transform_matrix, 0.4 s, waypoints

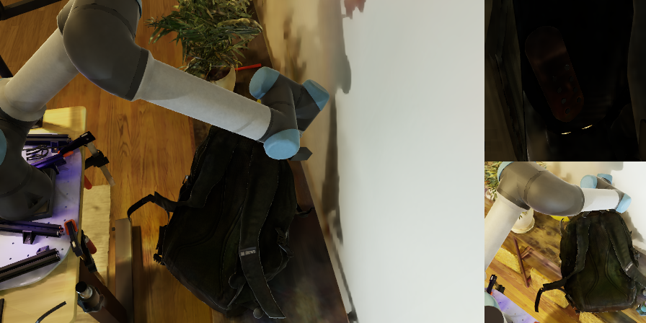R 606 -54 469, -60 -25 -76, -68 -33 65, 85. Camera 469 -583 1333, 11 56 -82, 98 -20 0
matrix: 0.416 -0.684 -0.599 0.606 -0.909 -0.333 -0.251 -0.054 -0.027 0.649 -0.761 0.469; gripper: 0.085

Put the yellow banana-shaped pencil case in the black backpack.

matrix: 0.645 -0.726 -0.240 0.690 -0.731 -0.494 -0.471 0.007 0.223 0.479 -0.849 0.557
